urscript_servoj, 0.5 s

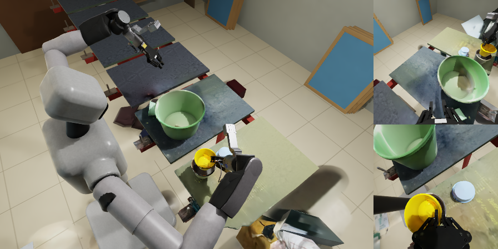R joints 68 72 -59 -94 34 54 78, 417 -248 139, 8 56 -83, 84 -48 -25, 7. L joints -139 77 120 -99 -66 52 -53, 459 269 283, 43 -53 -73, -78 -63 0, 23. Camera 64 -540 992, 33 49 -81, 83 -56 1
servoj([1.1854, 1.2486, -1.0274, -1.6356, 0.5889, 0.9481, 1.3597]) # right
rq_move(231) # right
servoj([-2.4224, 1.3438, 2.0958, -1.7269, -1.1564, 0.9096, -0.9286]) # left
rq_move(171) # left

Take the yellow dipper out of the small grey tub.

servoj([1.4422, 1.2918, -1.2017, -1.5179, 0.5974, 1.0153, 1.3900]) # right
rq_move(255) # right
rq_move(170) # left
